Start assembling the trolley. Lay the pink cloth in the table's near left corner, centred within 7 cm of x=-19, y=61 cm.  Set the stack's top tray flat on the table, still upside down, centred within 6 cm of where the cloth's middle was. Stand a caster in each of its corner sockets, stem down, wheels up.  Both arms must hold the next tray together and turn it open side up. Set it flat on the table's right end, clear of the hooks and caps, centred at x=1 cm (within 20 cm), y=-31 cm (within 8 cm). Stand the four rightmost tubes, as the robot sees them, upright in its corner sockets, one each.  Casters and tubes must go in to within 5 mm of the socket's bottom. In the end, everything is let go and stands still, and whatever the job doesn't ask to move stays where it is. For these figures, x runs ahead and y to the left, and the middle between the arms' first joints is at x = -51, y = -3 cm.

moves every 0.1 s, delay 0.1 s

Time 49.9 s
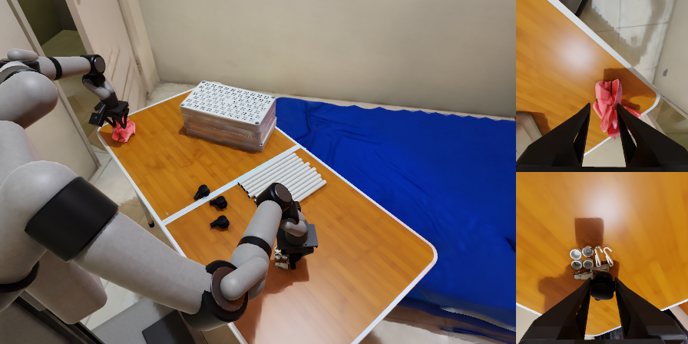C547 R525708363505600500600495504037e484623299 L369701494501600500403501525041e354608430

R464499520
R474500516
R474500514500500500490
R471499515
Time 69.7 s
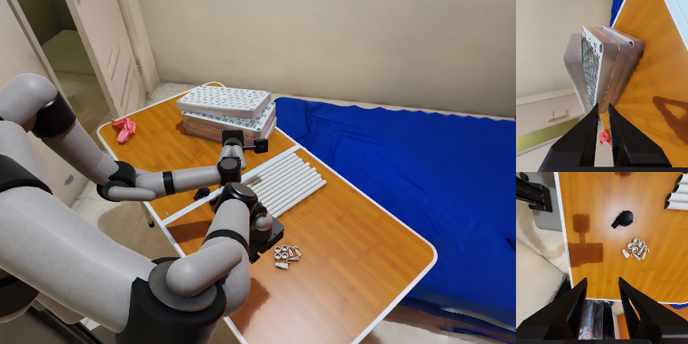C547 R501681348500600500572500570050e480581278 L480688463499541591499591459011e414654384

L535490511499505498493
L529490515499504498493
L508495513
L493496506
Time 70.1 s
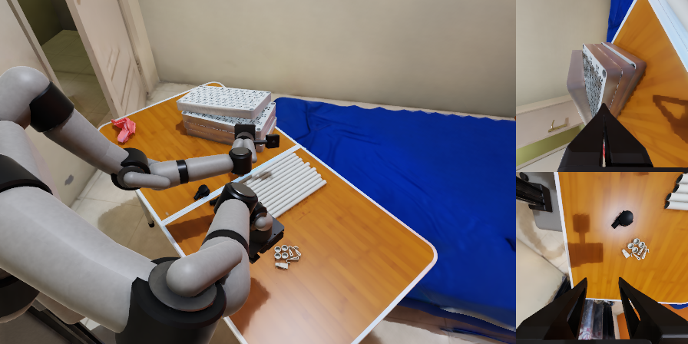C547 R501681348500600500572500570050e480581278 L491686469505542591498591458000e422647386

L485500499
L480507497
L487506490500499502519
L496502485501499501519
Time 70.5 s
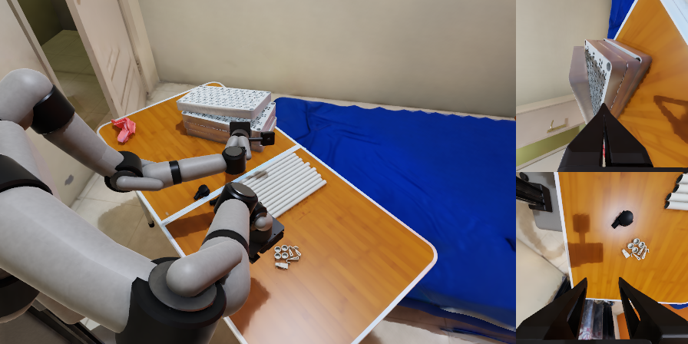C547 R501681348500600500572500570050e480581278 L486685470505542591499591458002e417650387

L503500482501499500515
L503498488
L499498492503497500540
L495499494504496500540
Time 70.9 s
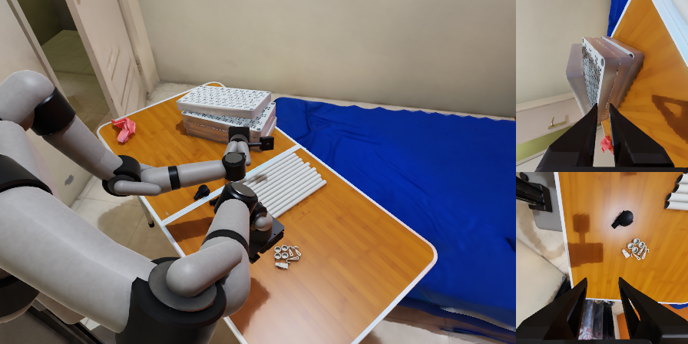C547 R501681348500600500572500570050e480581278 L485685465503541591499591459025e416652385

L494501493503495500532
L493502495502495500512e507501486
L494502495502496500500e507500486
L497501494502497500500
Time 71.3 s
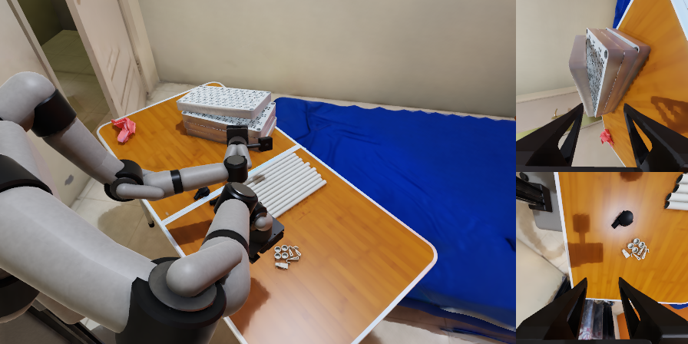C547 R501681348500600500572500570050e480581278 L482685464497537593502593463063e419652381

L498501494502497500500
L497501497502497500500
L499501497
L500502497
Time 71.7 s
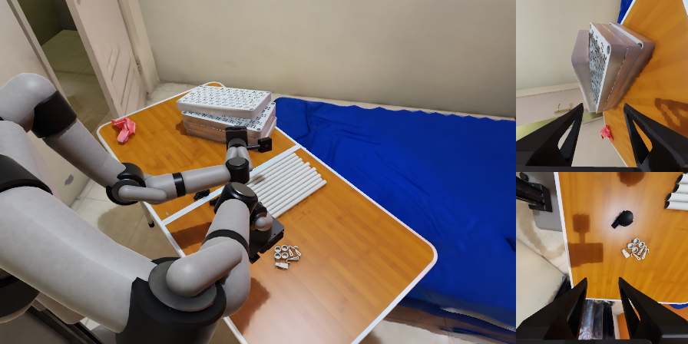C547 R501681348500600500572500570050e480581278 L481684462493533594503594467063e420651378

hold
hold
hold
L508495511496505499500
L516490524493510497500
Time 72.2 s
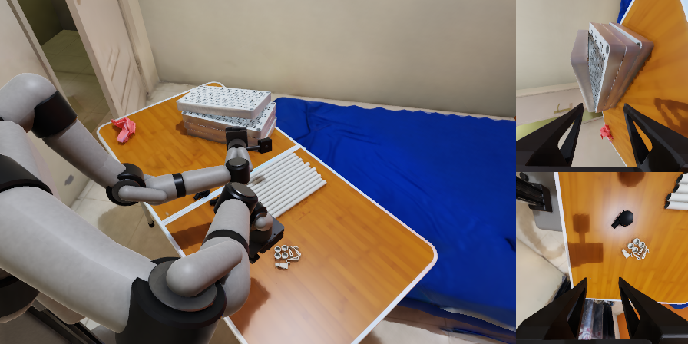C547 R501681348500600500572500570050e480581278 L482687462495537593503593463063e420651379

L510490521497508498500
L511482522499507497500
L515488518496509497500
L512490520496508498500
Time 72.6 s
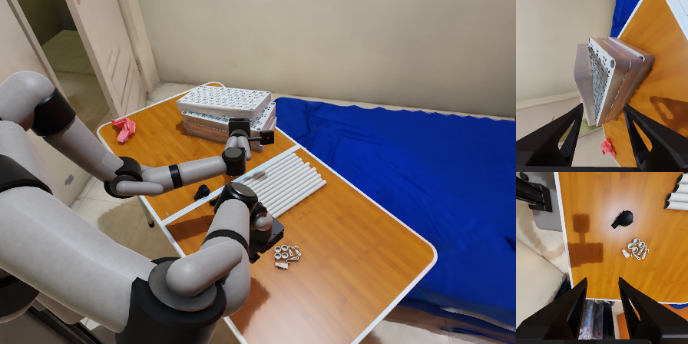C547 R501681348500600500572500570050e480581278 L486683469506542591501591458063e417652384

L507492513498504499500
L507492510498504498500
L507494511497504498500
L504493512498503499500
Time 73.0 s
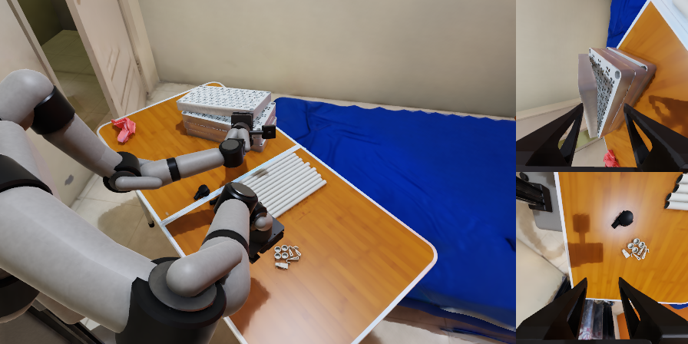C547 R501681348500600500572500570050e480581278 L490682474513545588500589455063e415651388

L504493510498503499500
L505495507498503499500
L503496507498502499500
L503496507498502499500
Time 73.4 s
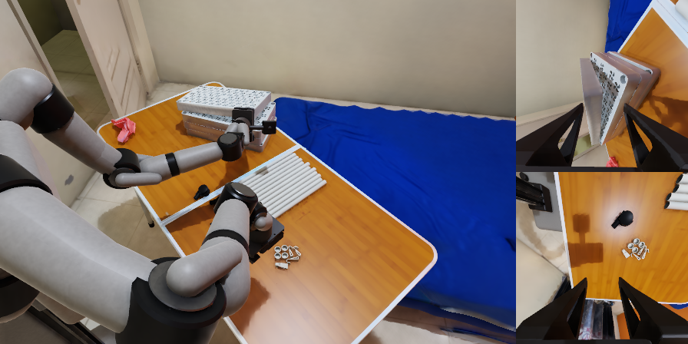C547 R501681348500600500572500570050e480581278 L491680477517547587499588452063e415650390

L503495508499502499500
L503494508499502499500
L503495505
L501497503
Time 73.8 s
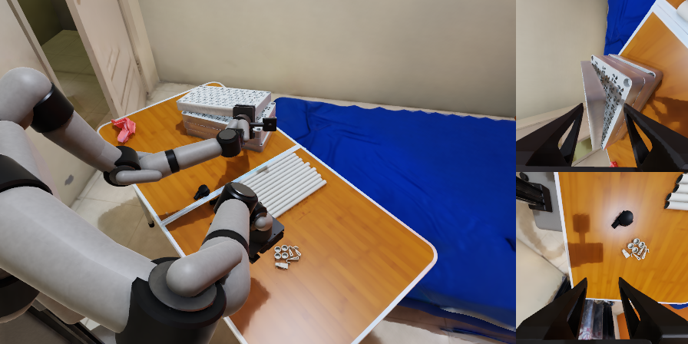C547 R501681348500600500572500570050e480581278 L492679479520548585498587451063e414650392

L501498502
L501498502
L500498502
L501497502
hold
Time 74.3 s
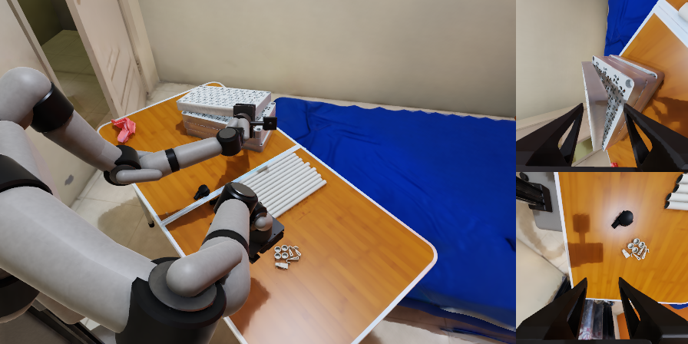C547 R501681348500600500572500570050e480581278 L493679479520548585498587451063e415650392

hold
hold
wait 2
L501500507
L501500515500500502500
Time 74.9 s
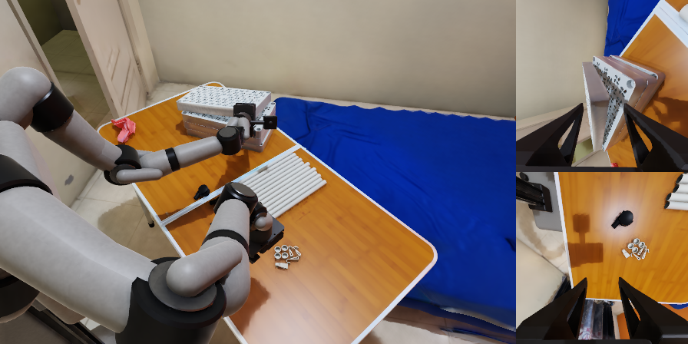C547 R501681348500600500572500570050e480581278 L493679480521549585499587451063e415649393

L502500518
L506500513
L506501509
L505500504
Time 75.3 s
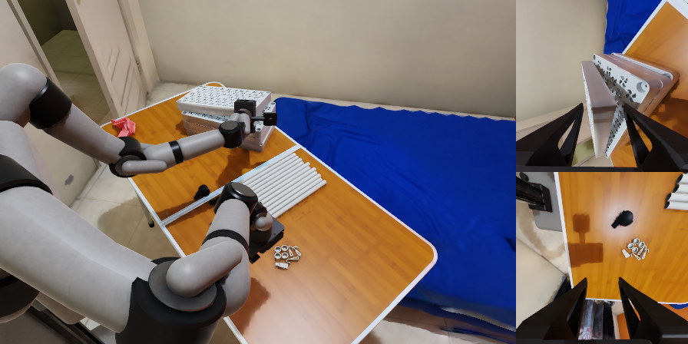C547 R501681348500600500572500570050e480581278 L493680486519550585497587450063e418645395

L504499504
L504500504
L503501505
L503500504
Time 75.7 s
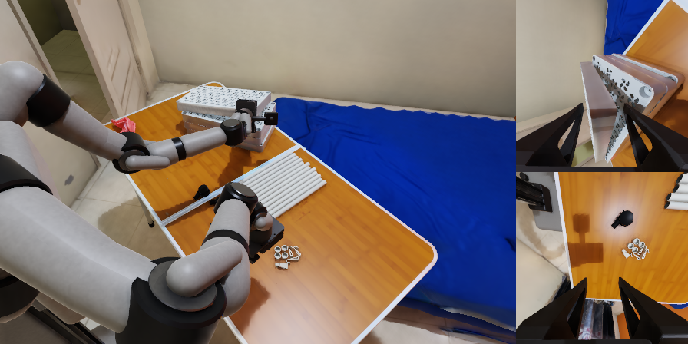C547 R501681348500600500572500570050e480581278 L494682488519550585497587450063e421641396

L504499504
L504499504
L503499503
L503497501
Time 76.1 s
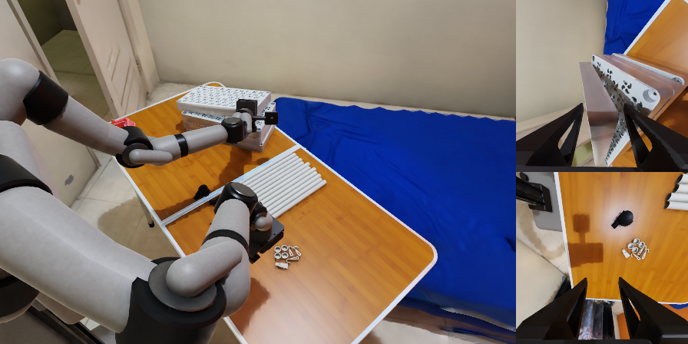C547 R501681348500600500572500570050e480581278 L494683490519550585497587450063e423638397

L503497499
L502498499501500499460
L502498499501500499460
L501499499501500500460
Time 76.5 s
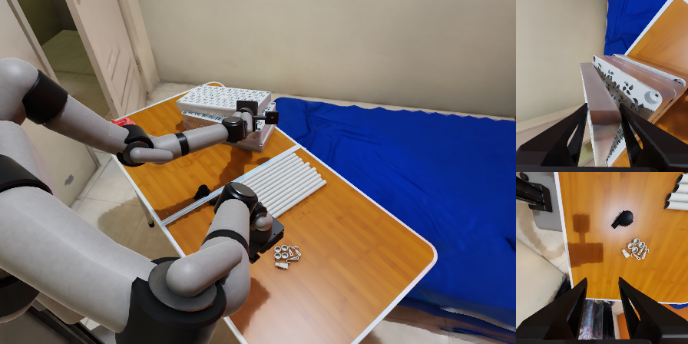C547 R501681348500600500572500570050e480581278 L494682491520548585498587451046e423637397

L501503498499500500460
L500505497499500500460
L499507497499500500461
L499507497499500500461
